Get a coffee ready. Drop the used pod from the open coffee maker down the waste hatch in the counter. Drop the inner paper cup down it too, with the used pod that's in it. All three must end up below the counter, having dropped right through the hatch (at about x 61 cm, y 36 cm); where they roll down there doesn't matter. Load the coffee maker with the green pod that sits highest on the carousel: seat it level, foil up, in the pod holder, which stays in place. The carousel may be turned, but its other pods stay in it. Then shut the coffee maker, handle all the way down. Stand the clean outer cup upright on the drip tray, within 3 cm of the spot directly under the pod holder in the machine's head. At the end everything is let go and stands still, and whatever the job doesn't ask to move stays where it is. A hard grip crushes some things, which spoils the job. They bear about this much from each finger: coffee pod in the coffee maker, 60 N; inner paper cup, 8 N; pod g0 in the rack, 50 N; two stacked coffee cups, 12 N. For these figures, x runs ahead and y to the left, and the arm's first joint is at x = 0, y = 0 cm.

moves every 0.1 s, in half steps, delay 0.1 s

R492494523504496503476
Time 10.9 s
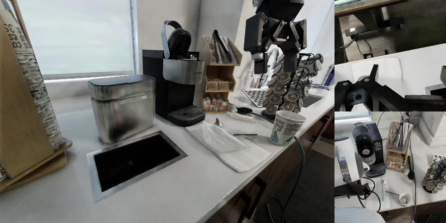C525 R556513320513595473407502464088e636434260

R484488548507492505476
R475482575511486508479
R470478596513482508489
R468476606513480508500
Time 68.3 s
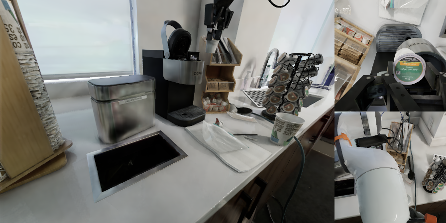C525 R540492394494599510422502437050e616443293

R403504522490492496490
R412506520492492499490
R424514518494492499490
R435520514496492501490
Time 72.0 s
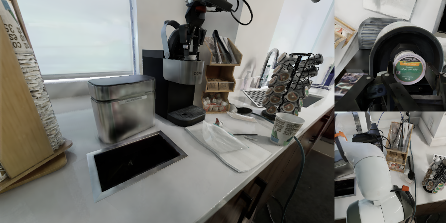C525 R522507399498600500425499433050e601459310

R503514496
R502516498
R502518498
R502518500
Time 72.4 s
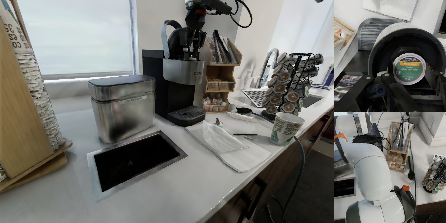C525 R523510398498600500425499433050e601458309

R500514500
R500508498
R500508498
R500508498
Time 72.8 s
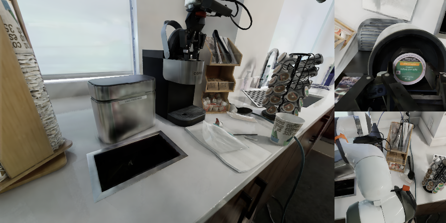C525 R523511398498600501425499434050e602458308

R500508500
R500508500
R500508498
R500508498
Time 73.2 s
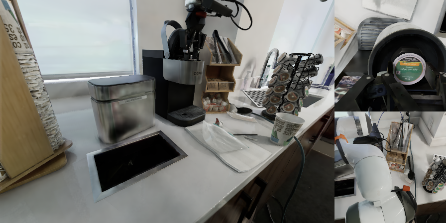C525 R523511399497600502425499434050e602457308

R500508498
R500508498500500498514
R500508500500500498512
R500508500500500498512
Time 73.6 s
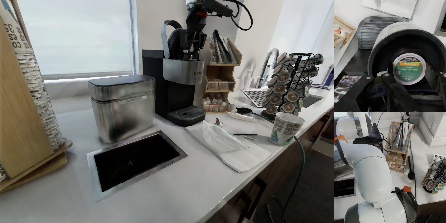C525 R523511398497600503425499433053e603455307

R498502502500500498506
R497496504
R497496504
R497496504
R497496504
R497496504
R497496504
R497496504
R500480502
R502464502
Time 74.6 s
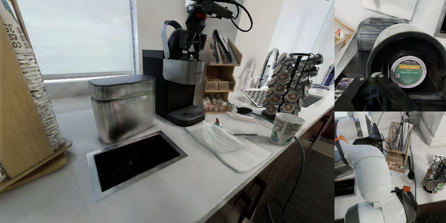C525 R523512398497600502425499433062e603455307

R504446501
R506434499
R506450501
R504472503
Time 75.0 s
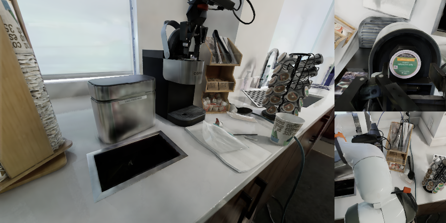C525 R523505398497600503425499433062e603456307

R503492505
R504502503
R504504503
hold
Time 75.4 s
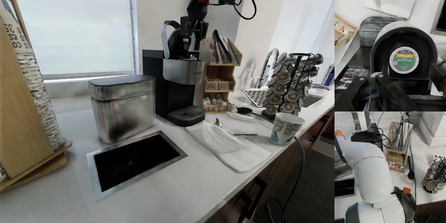C525 R523502398497600503425499433062e602457308

hold
R502496498
R502496498
hold
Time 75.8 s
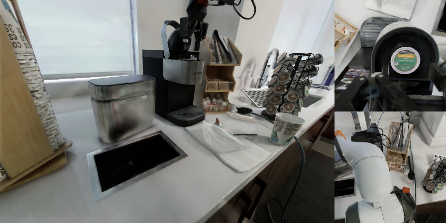C525 R523502398498600503425500433062e601458308

hold
hold
hold
R500478500507500507460
R500456500514500512460
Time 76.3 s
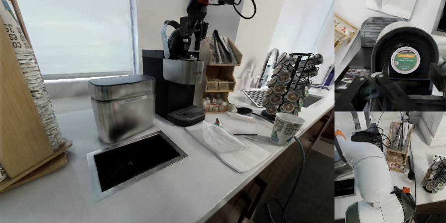C525 R523502398498600503425500433060e601457308

R498420502526500525460
R500396498533500532460
R497384504537500535462
R493384507538500537472
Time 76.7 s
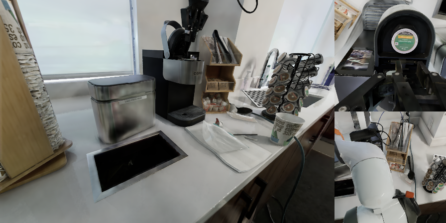C525 R520490402487598516425501433023e605452303

R469398529536500538482
R449414550536500538492
R429428571534498538500
R417434588532498538500
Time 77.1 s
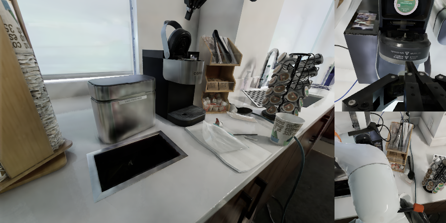C525 R515472408471589536425503434000e610446297

R416452589527498533500
R414468589524498528500
R414478589520498526500
R432486568515498521500
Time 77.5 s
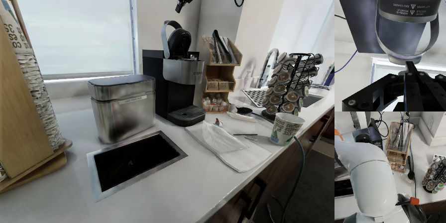C525 R505465419460578548425502434000e607450301

R437506564512500516500
R439520565510500514500
R436532568508500512500
R450546555509500510500
